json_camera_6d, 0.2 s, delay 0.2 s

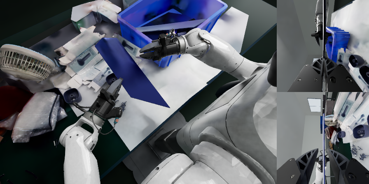R 18 -164 560, -98 21 -5, 3 38 93, 27. L -73 -45 517, 49 -80 35, 0 40 92, 2. Camera 746, 0 -39 -92
{"right": {"position": [0.018, -0.164, 0.560], "rotation": [-0.215, -0.902, 0.373, 0.034, 0.375, 0.926], "gripper": 0.027}, "left": {"position": [-0.073, -0.045, 0.517], "rotation": [0.874, 0.447, -0.190, -0.003, 0.397, 0.918], "gripper": 0.002}}

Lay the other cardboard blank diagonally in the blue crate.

{"right": {"position": [0.021, -0.123, 0.550], "rotation": [-0.331, -0.870, 0.367, 0.004, 0.387, 0.922], "gripper": 0.028}, "left": {"position": [-0.073, -0.045, 0.517], "rotation": [0.875, 0.446, -0.190, -0.003, 0.397, 0.918], "gripper": 0.000}}
